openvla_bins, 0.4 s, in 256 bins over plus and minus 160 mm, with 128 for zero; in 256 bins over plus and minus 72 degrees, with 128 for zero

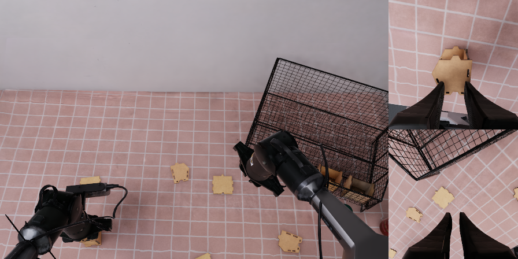R 137 110 832, -8 35 94, 64 73 -22, 12. L -263 256 843, -5 52 85, 99 -8 10, 27. Camera 939, 1 -47 -88

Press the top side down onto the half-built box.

128 128 128 128 128 128 29 128 131 124 134 133 125 66
